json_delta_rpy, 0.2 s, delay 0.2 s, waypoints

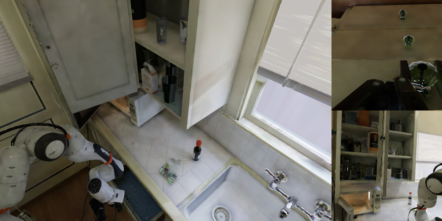R 394 -122 -145, 20 -9 -98, 34 94 -2, 28. Camera 107 -622 1098, 63 39 -68, 53 -85 0

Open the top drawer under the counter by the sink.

{"arm": {"position": {"x": -69.8, "y": 27.4, "z": 0.0}, "rotation": {"roll": 2.4, "pitch": 3.1, "yaw": 1.6}, "grip": 0.00}}
